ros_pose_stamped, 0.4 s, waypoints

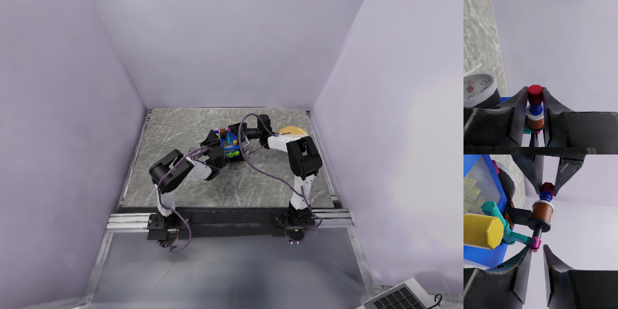R 431 2 187, 8 99 -15, -2 15 99, 18. L 399 105 187, 89 46 1, 1 -3 100, 22. Camera -196 22 937, 53 -3 -85, -2 -100 2
right_pose: {position: {x: 0.4305, y: 0.0016, z: 0.1873}, orientation: {x: 0.019, y: 0.757, z: 0.652, w: 0.037}}
right_gripper: {position: 0.0183}
left_pose: {position: {x: 0.3991, y: 0.1050, z: 0.1867}, orientation: {x: 0.376, y: 0.596, z: 0.612, w: 0.359}}
left_gripper: {position: 0.0217}

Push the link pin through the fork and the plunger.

right_pose: {position: {x: 0.4434, y: 0.0014, z: 0.1862}, orientation: {x: 0.020, y: 0.759, z: 0.650, w: 0.036}}
right_gripper: {position: 0.0171}
left_pose: {position: {x: 0.3992, y: 0.0801, z: 0.1878}, orientation: {x: 0.408, y: 0.572, z: 0.596, w: 0.388}}
left_gripper: {position: 0.0000}
